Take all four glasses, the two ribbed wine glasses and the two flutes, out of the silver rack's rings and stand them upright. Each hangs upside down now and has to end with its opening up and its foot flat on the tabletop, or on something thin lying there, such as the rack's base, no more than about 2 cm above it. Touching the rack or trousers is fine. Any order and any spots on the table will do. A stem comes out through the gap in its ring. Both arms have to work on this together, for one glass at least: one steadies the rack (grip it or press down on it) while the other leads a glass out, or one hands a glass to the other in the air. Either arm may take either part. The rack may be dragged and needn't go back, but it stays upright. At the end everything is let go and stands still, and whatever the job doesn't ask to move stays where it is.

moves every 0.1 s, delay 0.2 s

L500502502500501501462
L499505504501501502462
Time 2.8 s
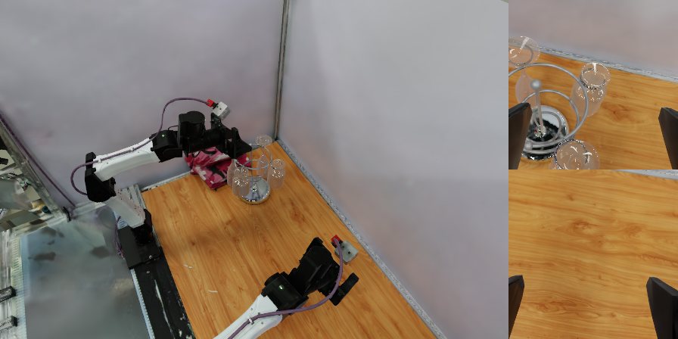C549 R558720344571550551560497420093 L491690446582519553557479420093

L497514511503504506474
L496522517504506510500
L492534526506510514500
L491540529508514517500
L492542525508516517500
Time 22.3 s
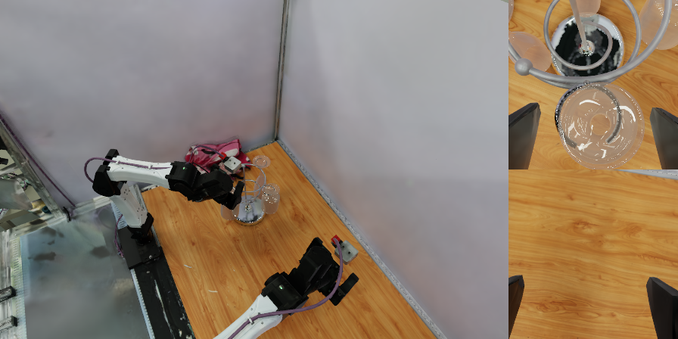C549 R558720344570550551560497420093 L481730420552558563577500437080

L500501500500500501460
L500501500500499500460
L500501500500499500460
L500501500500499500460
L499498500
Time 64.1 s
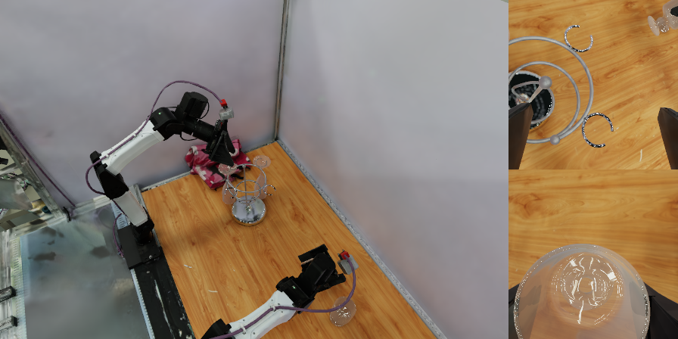C549 R555749363551553568554541427066 L483698435589545487504465406092

R514547492471491487490 L473554530518530505500
R509542490477494490490 L477555520515531503500
R506537492483496493490 L480556514512532501500
R503529494489497495490 L484550504508530500500
R501524495493498496490 L486546498503527499500
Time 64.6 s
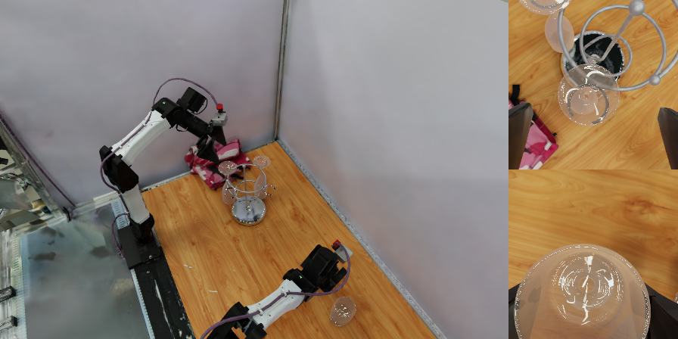C549 R561766363552565555567508426066 L472714452580557482483493402092

R499523495495499497490 L490534494499520498500
R496526494495499499490 L493525491497515498500
R494528493495500500490 L496516489495510498500
R493527492494500501490 L499513489493507499500
R493524492495500501490 L499513489491505500500
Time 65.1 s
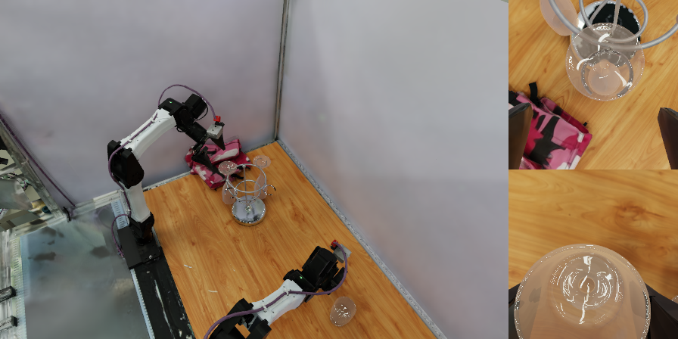C549 R563769364555564554569503427066 L467724455574560472460505408092

R493520492495500501490 L499513490490503500500
R493518492495499501490 L499513490489503500500
R493518492494500502490 L499511492490502501500
R492518491494500502490 L500507495493501501500
R492519491494500502490 L500502496496500500500
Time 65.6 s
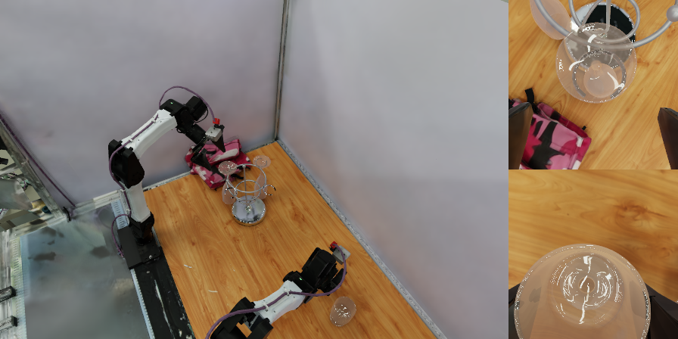C549 R563771364555563555569502427066 L467726454573559467456503410092

R492517492495500502490 L500498497
R494512494496500502490 L500498499
R498505497 L499497500
L499498500
L499498500
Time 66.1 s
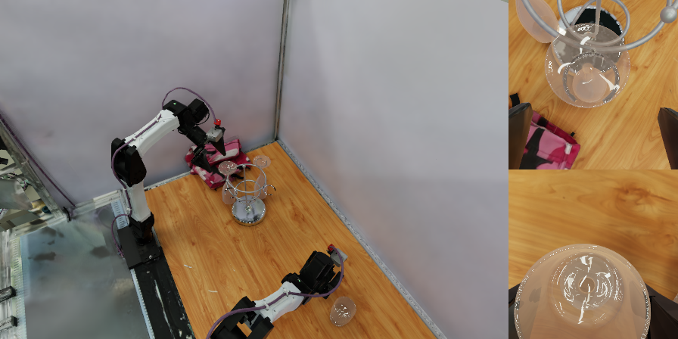C549 R561776362554566552569500428066 L467728453573557463456498410092

L499498500
L499498500
L499498500
L499498500
hold
hold
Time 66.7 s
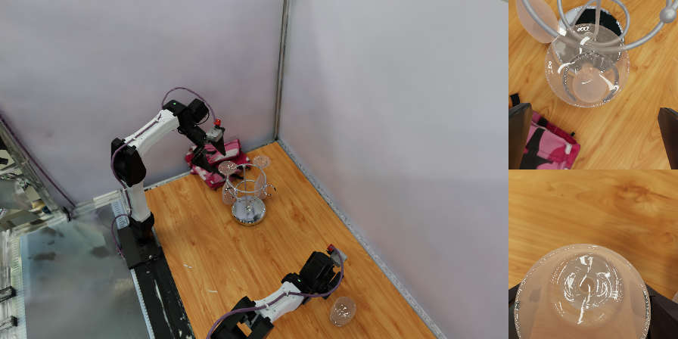C549 R561776362554567551569500427066 L467728453573557463456499410092

hold
L500501501
L500501501
hold
L500501502
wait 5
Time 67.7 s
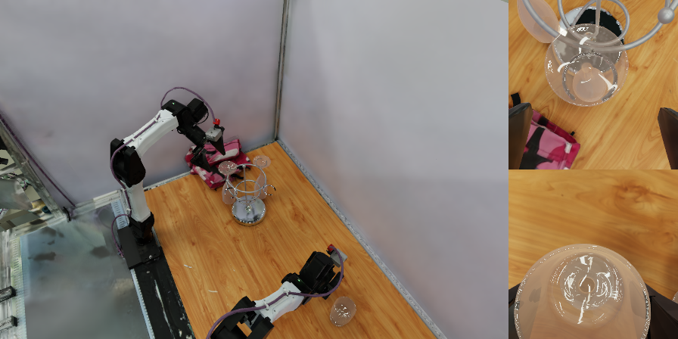C549 R561776362554567551569500427066 L467727453573557463456499410092

R500500501 L503502501501501501500
L504503500501502502500
R501502501 L510506499503504504500
R500503501 L515508499504506506500
R500504501 L520511497504508506500
R500504501 L521513495504508507500
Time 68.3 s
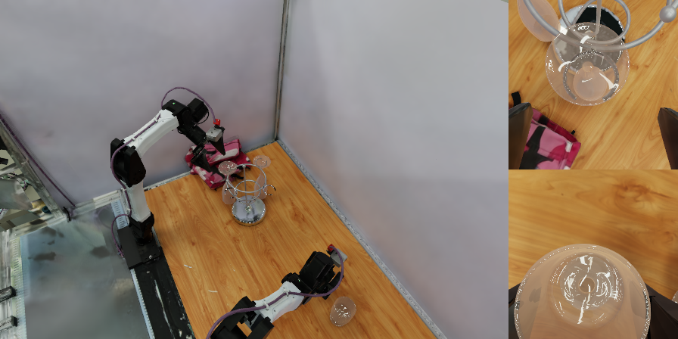C549 R561776362554567551569500427066 L467728453572558463455499411092

R500504501 L517515494503505505500
R500504501 L516514494502503504500
R500504501 L515512495502501502500
R500504501 L513514495
R500504501 L510513497
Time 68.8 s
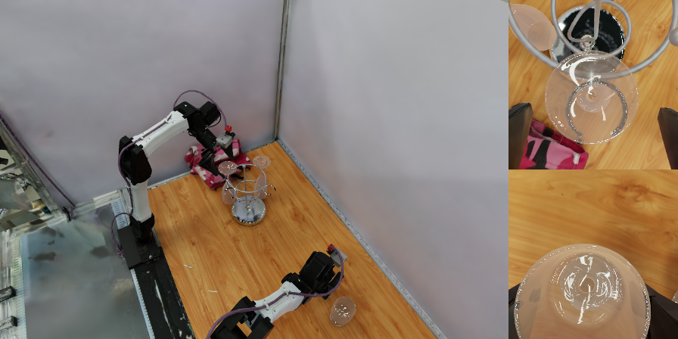C549 R561776362554567551569500427066 L474731450566563460449499414092

R500504500 L508509498
R500504500 L506504500
R500504500 L505503499
R499504499 L504503498
R498504498 L503503498
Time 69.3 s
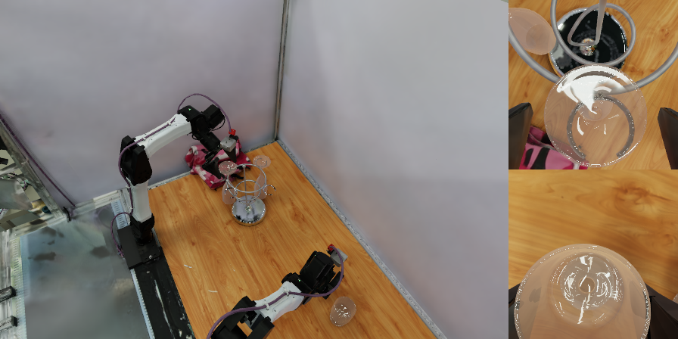C549 R561776362554566551569500427066 L476734450566564460449499414092

R498503498 L503503498
R498503498 L502503497
R498503498 L502503498
R498503498 L501502499
R498503497
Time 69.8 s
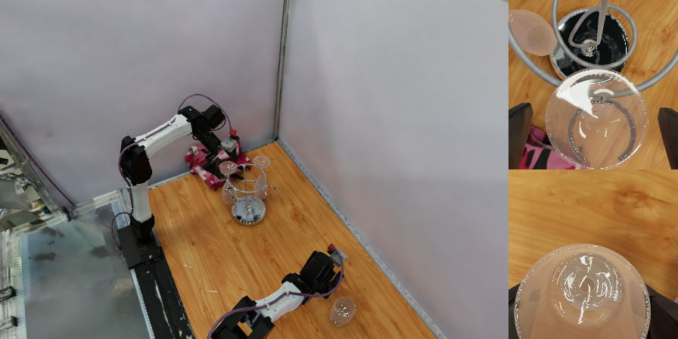C549 R562776362555565552569500427066 L477735449565564460449499414092

R498503498
R498503498
R498503498
R498503498
R498503498
R498503498
R498503498
R498503498
R498503498
R498503498
R498503498
R498503498
R498503498
R498503498
R498503498
R498503498
R498502498499500501527 L500500500500500500460
R498503498499500501527 L500500500500500500460
R498502498499500501526 L500500500500500500460
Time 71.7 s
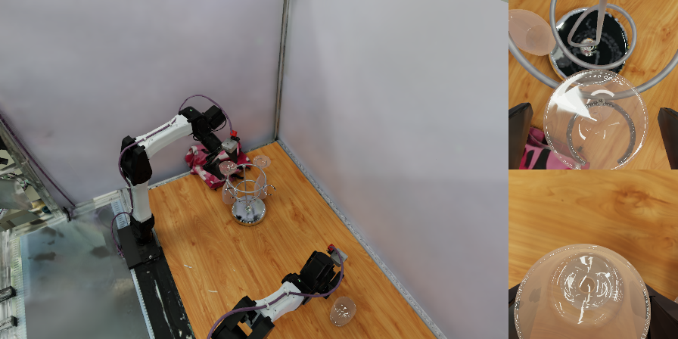C549 R562776362555566552569500427066 L477735449565565460449499414086

R504493504 L500500500500500500460
R509486509504500495500 L500500500500500500460
R509486509504500495500 L500500500500500500460
R509486509504499495500
R509486509504500496500
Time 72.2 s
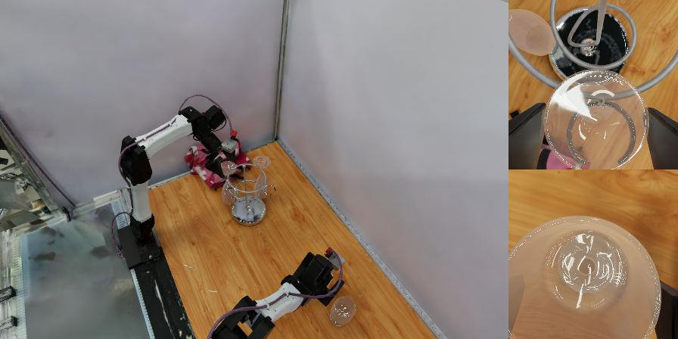C549 R559780359551571549569500428092 L477735449565565460449499414070

R508487508504500496500
R506485506503500497500
R503486503502500498500
R500478500 L498498500
R498469498 L496495500
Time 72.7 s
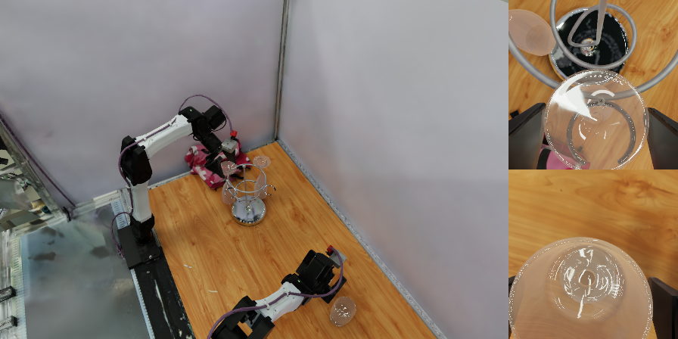C549 R561778361554567551569500427092 L477735449565565460449499414070

R496460496 L494493500
R493453493 L492491500
R492456492 L493491500
R492463492 L495493500
R492478492 L496494501
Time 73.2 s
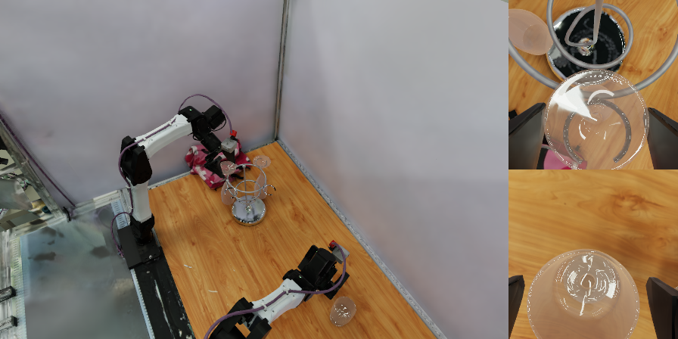C549 R562769362554566552569500428092 L477734449565565460449498414070

R491489492 L496494501
R491493492 L497494502
R493492493 L497494502
R494491494 L498494502
R494490494 L498496501
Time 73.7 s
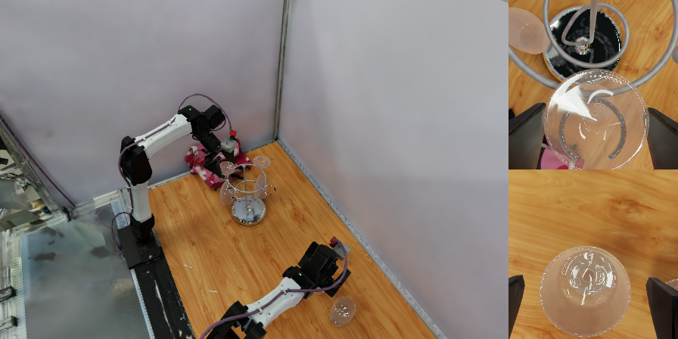C549 R561764362554566552569500428092 L476734448564565459449497414070

R495490495 L499497499
R497491497 L499498499
R498496498 L500498499
R499502499 L500498499
R500504500 L500498499
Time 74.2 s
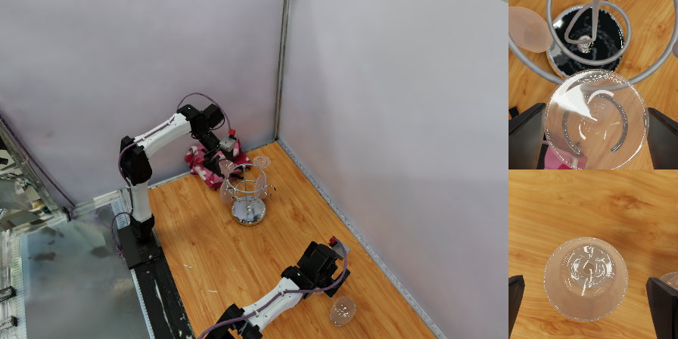C549 R560761361554566552569500428092 L475733449565565460448499415070

R500504500 L500498499
R500503500 L500498499
R501503500 L500498499
R501503500 L500498499
R500503500
R500503500
R500503500
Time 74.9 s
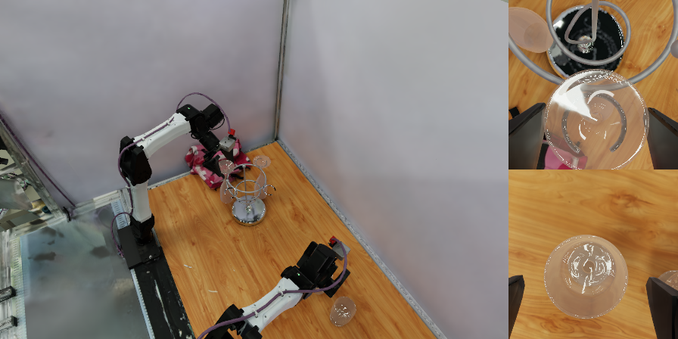C549 R560761360554567551569500428092 L475733449565565460448499415070

R500503500
R500503500
R500503500
R501503500
R500503501
R500503500
R500503500
R500501500501500500494
R499500500501500501494 L500500500
R497496499504502502495 L498500501
R495492498506503503500 L497500503
R492486495510506505500 L492501505
R489479493513507506500 L489501506
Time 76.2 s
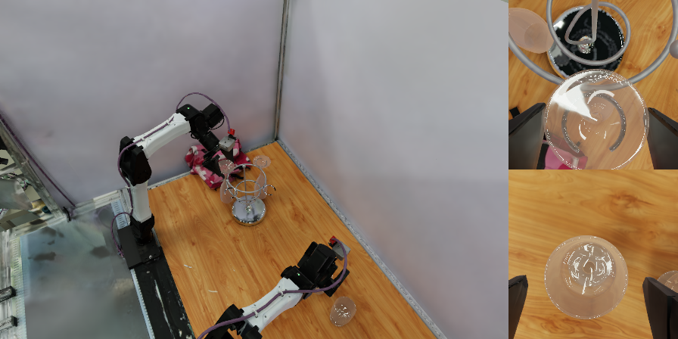C549 R560761360554566551568501427087 L475733449565565460448499414070

R487469491517508506500 L486501508
R488462490519509506500 L483501508
R490462487520510507500 L481500508
R490465486520510508500 L480500508
R489468484520509509500 L480499506
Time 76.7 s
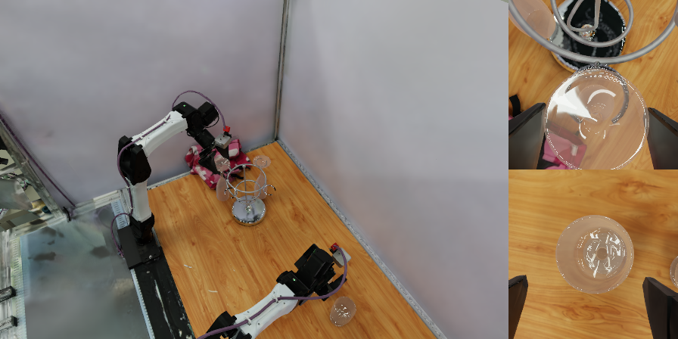C549 R556757358554564554561514422087 L470733452566565461450499413070

R489469483520509509500 L481500504500503500490
R489467483520509508500 L485498497500504501490
R489465484520509508500 L488497490500504501490
R489464484520508507500 L494493480501504502490
R489465484520508506500 L497490473501503502490
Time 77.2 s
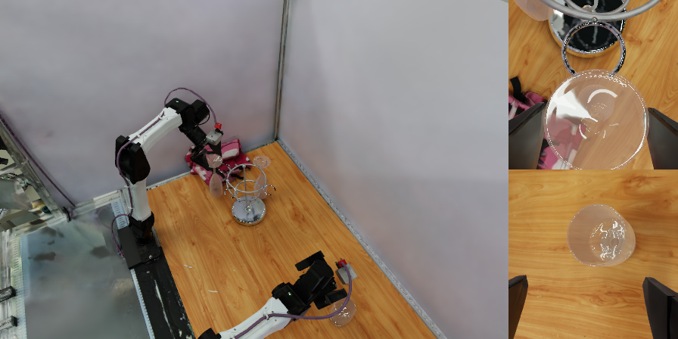C549 R553747351556558559548535419087 L463732455566565462450500413070

R489466484520507506500 L499489464501502503490
R489465484520507506500 L501492458500501505490
R489463485520507505500 L501495455499498507490
R489463485520507504500 L502496458500496507490
R487463486520506503500 L501494457501491506490
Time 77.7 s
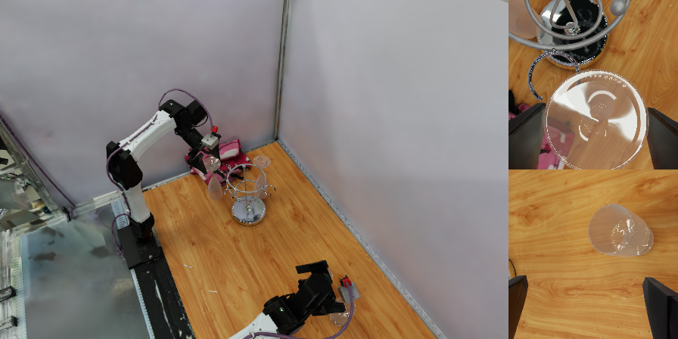C549 R550734343561548563534556425087 L463724442565564460446503416070

R487463487520506503500 L502492456501488505490
R487463487520505503500 L503488456498483502490
R487463488520505503500 L506485460496479500490
R485464489520504503500 L511484469490474497490
R484465491521503503500 L516483476486471495490
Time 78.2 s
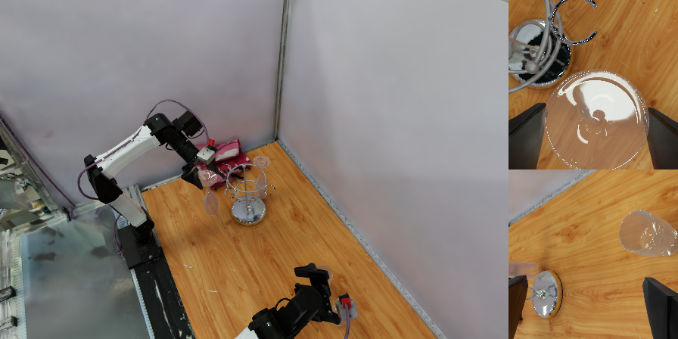C549 R546722338566537566526570434087 L462718421567564463449503414070

R482466493521502503500 L524481486481469493490
R482466494521502503500 L531479492478468491490
R480467496521501503500 L540476499475469491490
R479468497521500503500 L545475503472469490490
R477472500521498504500 L552474508469471490490
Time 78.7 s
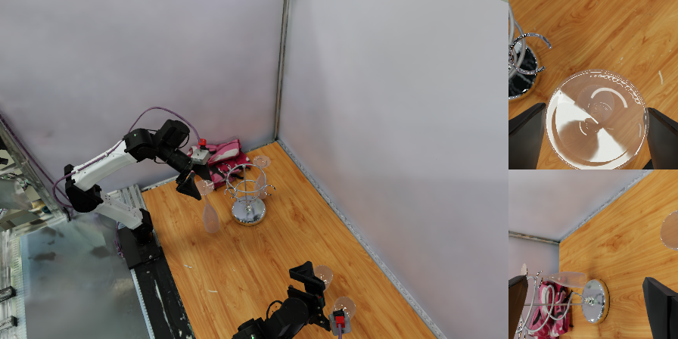C549 R541710335569523569521584451087 L463710407579553470472487405070

R476474503520496505500 L556476510467473490490
R474478508520494507500 L560477511466476491490
R473481511519493508500 L565480511464479491490
R471486515518491509500 L567484510463482492490
R471490516517491510500 L567487510462484493490
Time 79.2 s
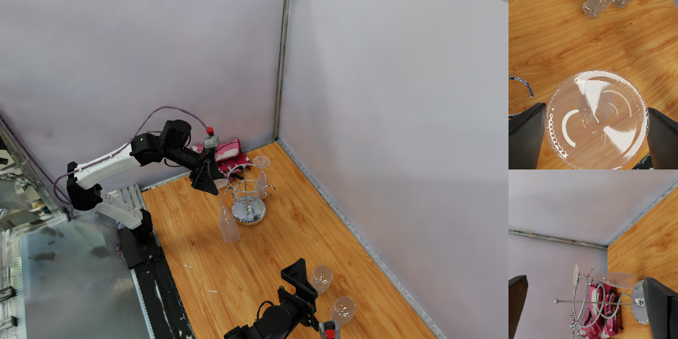C549 R534701334569511572516594471087 L476702407590537476496453412070

R472494516516491511500 L566488506461488493490
R473497515515490512500 L564490502461491493490
R477498512512492511500 L559492494460495494490
R480498509510493509500 L554492487460498494490
R484497506508494506500 L545488481460501494490
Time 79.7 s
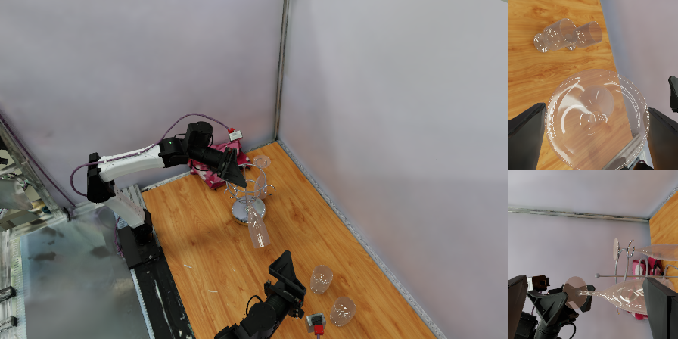C549 R524699340560506580505599489087 L497702408593525475507419442070

R489497503506496504500 L538485477461502494490
R493497502504497502500 L528482477466502494490
R494497502503497501500 L521480478471502494490
R495498502502497500500 L515482485479501494490
R495498501502498500500 L512485491485500494490
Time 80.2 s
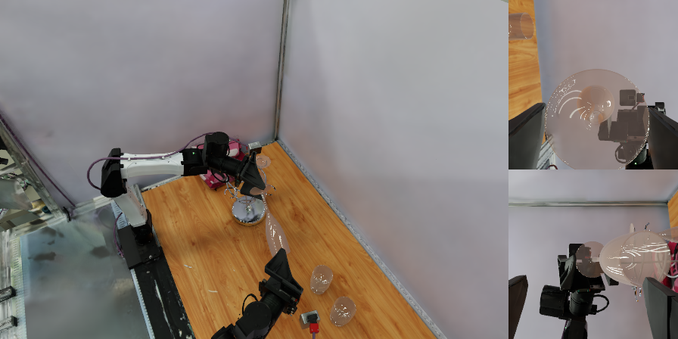C549 R520699342557504582498600496087 L509702400592512464506402483070

R495499501502498500500 L511492497491498495490
R496499501 L510498500494497497490
R497500501 L510502500497497497490
L510503501498497498490
L510504501499497498490
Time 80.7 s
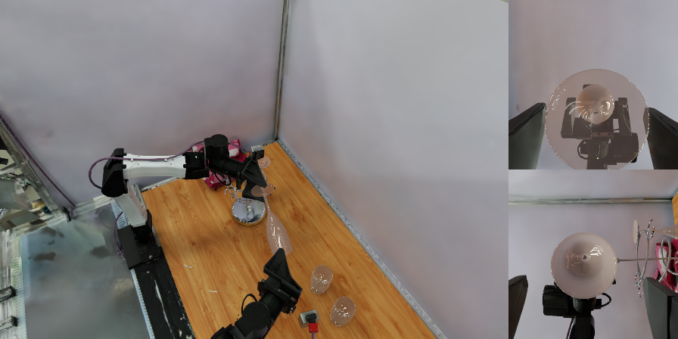C549 R519698342556503583497600498087 L510697397591504460503400498070

L510504501499497498490
L510503501499497498490
L508501503499497498490
L505497504500497497490
L501495503501498497490
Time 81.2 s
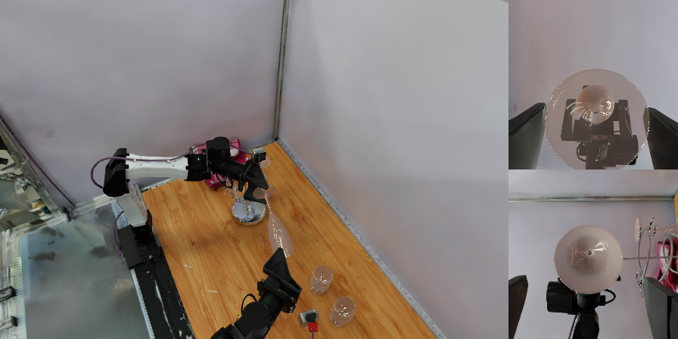C549 R519698343556503583497600498087 L512698396591504460504400500070

L500496502
hold
hold
hold
R502500501
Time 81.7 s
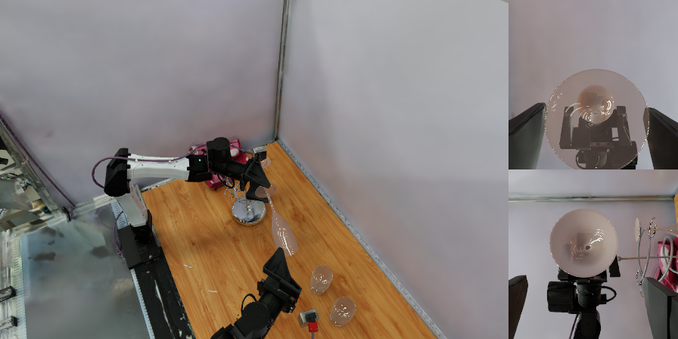C549 R519698343555503583497600499087 L513698397592501462501400500070

R503500504
R506499510
R510498517
R514498524
R516493526501503499500
R515484526503504497500
R515478525504505496500
R515480522504505496500
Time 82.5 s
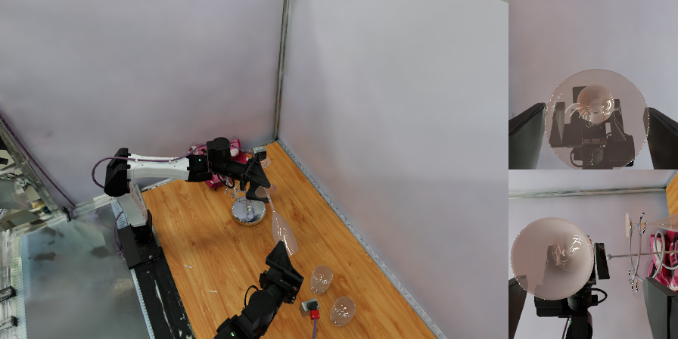C549 R520703351552507585494600495087 L513698397593501462501400500070

R515481520503505496500
R514483513503505497500
R512482509503504497500
R510483504503504497500
R508483502503504497500
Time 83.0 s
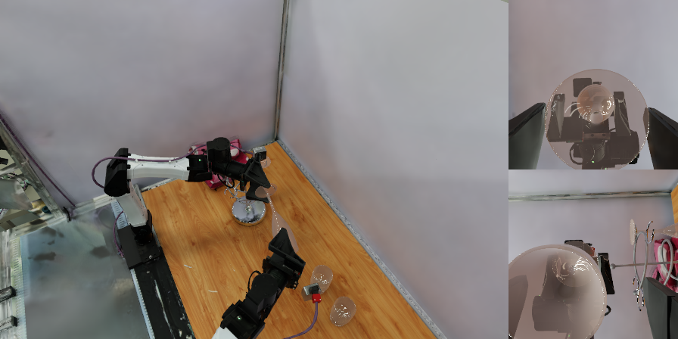C549 R522702359553506585495600496087 L513698397592502462501400499070

R507484501503503497500
R507484501503503497500
R507485501503503497460
R507485501502503498460
R506487501502502498460
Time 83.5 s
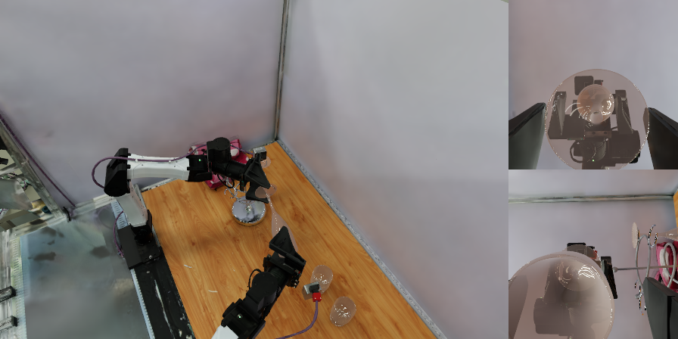C549 R523701360554505584496600497081 L513698397592502462502400500070

R505495500500502500460 L500497500
R504495499501502499460 L499497499
R503495498501502499460 L499497498
R503496498 L499498498
R503496498 L499498498
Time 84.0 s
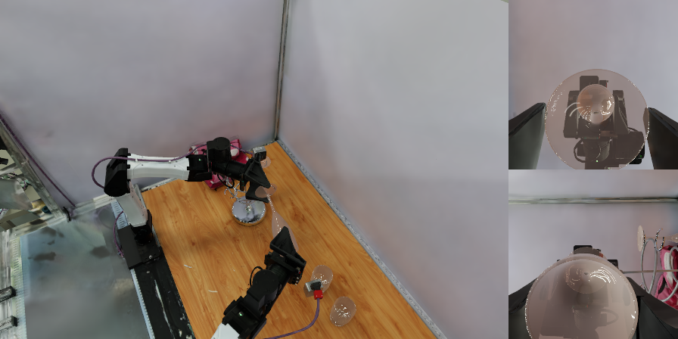C549 R524699360554503584497600498055 L513698397593502462502400499070

R502497499 L499498498
R501497499 L499498499
R501498499
R501498499
R501498499
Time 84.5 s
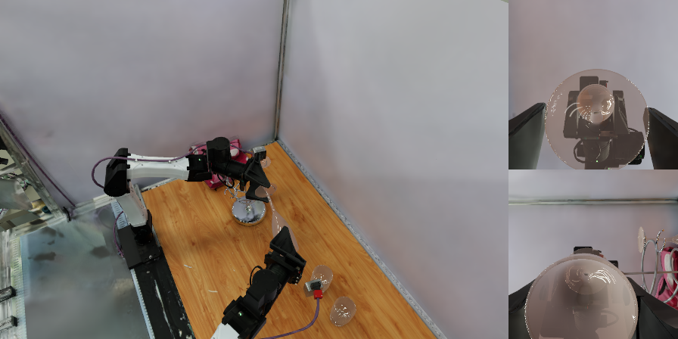C549 R524699360555503584498600498055 L513698397593502462502400499070

R501498499
R501498499
R501498499
R501498499
R501498499
hold
L500500499500500500523
L500500499500500500523
L500500499499500500522
R497501501 L502502501
R495503502499496501490 L503504503
R494503503499496501490 L504505503
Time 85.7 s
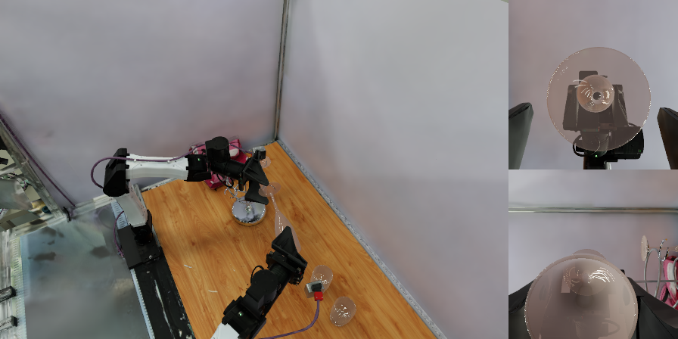C549 R525697360558501581499600499055 L512697396592500460500400499091

R495503502499497501490 L504505503500498502500
R495503500499497501490 L502505505
R497503497498497501490 L501505507
R501506490496498500490 L501504514
R504508482494499499490 L501502521501497502500
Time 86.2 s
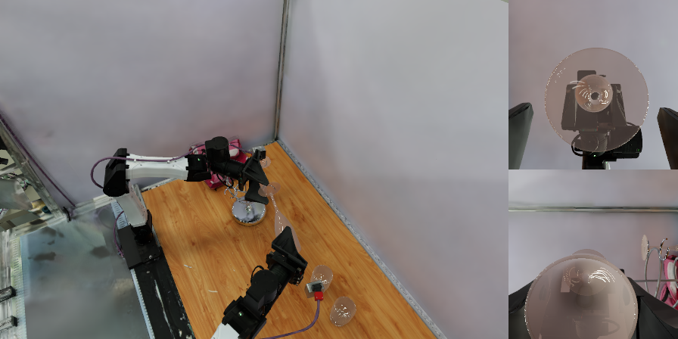C549 R525697360557501582499600499055 L512696396592500460500400500091

R507514475488499496490 L509496528503495501500
R507520471482498493490 L518491534506492501500
R507530472474497490490 L531485535513489501500
R507538474468496488490 L540489537518485502500
R506544476463495487490 L537498543524480506500
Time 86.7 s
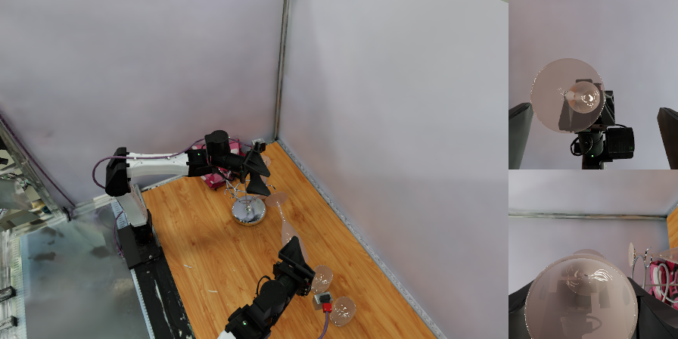C549 R531699351559506580502600492055 L514691402594498465497400497091

R506548475461494486490 L530507549528477509500
R508551474459494487490 L516519555532476514500
R510554473458494488490 L505525560534475518500
R512557472457494489490 L494537564534476523500
R513558470456494489490 L486546565533477527500
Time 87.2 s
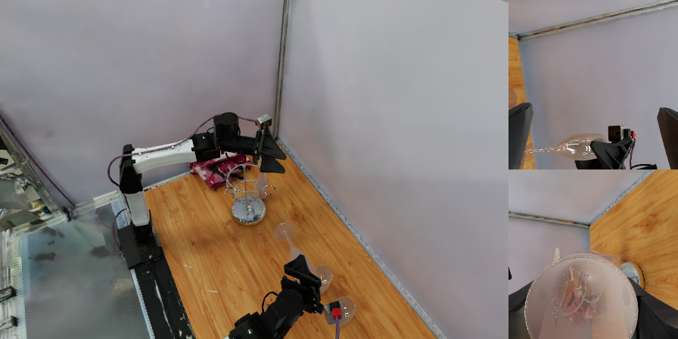C549 R536709341561524575518588457055 L524681415599504485499405470091

R514557467456494489490 L480556562532480532500
R516554464456494488490 L476562560530482535500
R517551463456494489490 L473566554528485538500
R518548462457494489490 L470569551526487541500
R517546463458493490490 L469570546524489543500
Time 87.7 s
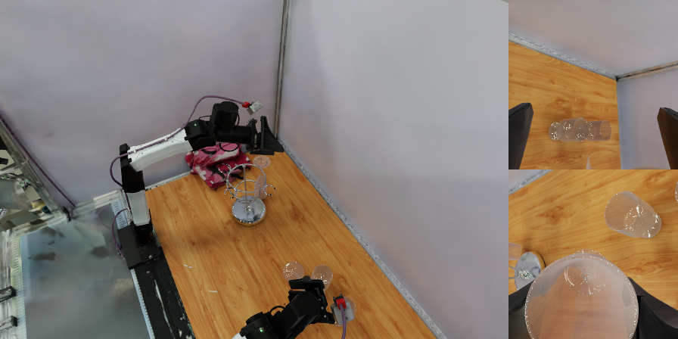C549 R542723332563546563533558425055 L519689434595527516531425442091

R515544463459493491490 L467570542523490544500
R512543467464493493490 L465567538521492544500
R510542470468494495490 L463562533520494544500
R506542476475495497490 L465550528518496540500
R502546480480497499490 L467540524516498536500
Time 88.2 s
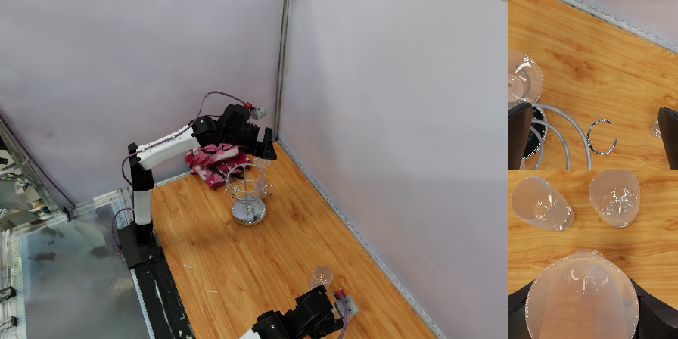C549 R549735322566559546544519412055 L511708448574556538563462433091

R498548485485498501490 L472529516512499528500
R497545489489499502490 L477521511509500522500
R498537492492499502490 L482516507506500516500
R499532494494499501490 L487512505504500512500
R498528494494499501490 L491512504503500509500
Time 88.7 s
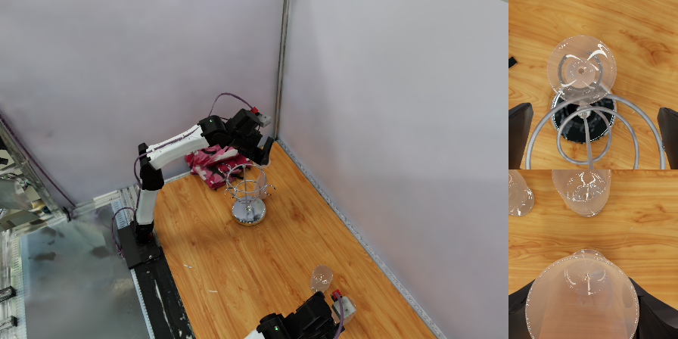C549 R551745318567564538547504412055 L504717454555568549572492431091

R497528494494499502490 L493511503502501508500
R496525494494499503490 L494511503501501508500
R496524494494499503490 L494511503501501507500
R495523493494499503490 L495510502501500506500
R494523493494499503490 L496508502501500505500
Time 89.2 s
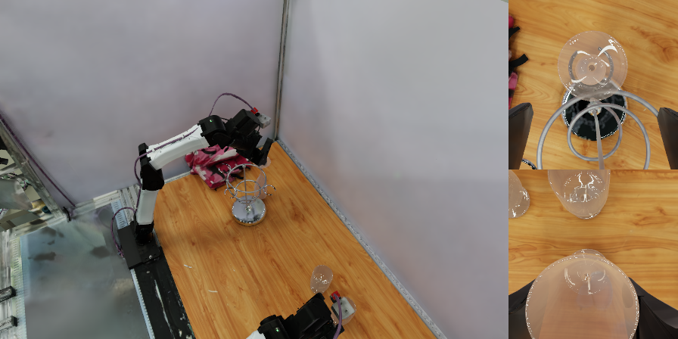C549 R552748318568563539547503412055 L502718455552569550572496431091

R493523492494499504490 L497505501500500503500
R493523492494500504490 L499505501
R494519493495500504490 L500502500
R496512495496500502490
R498506497
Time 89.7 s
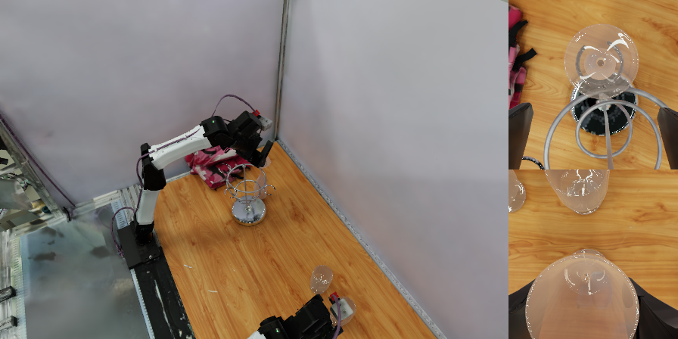C549 R551751317567564538548502412055 L501720455548572550572501430091

R499502498
R499502499
R498502499
R498502499
R498501499
